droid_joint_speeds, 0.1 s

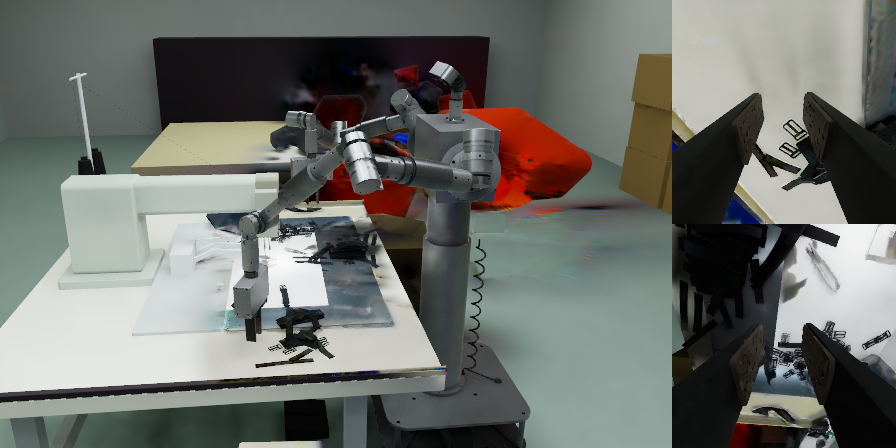R joints 141 -57 -108 -104 77 119 -39, 381 -314 171, -1 0 -100, 99 15 -1, 30. L joints -5 49 28 -80 -117 51 -22, 581 404 41, 1 3 -100, -29 -96 -3, 34. Camera 504 1777 839, -9 -93 -34, -99 10 0

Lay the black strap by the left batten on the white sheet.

[0.00, 0.00, 0.00, 0.00, 0.00, 0.00, 0.00, 0.62, -0.14, -0.39, 0.50, -0.24, -0.33, -0.27, -0.50, 0.56]
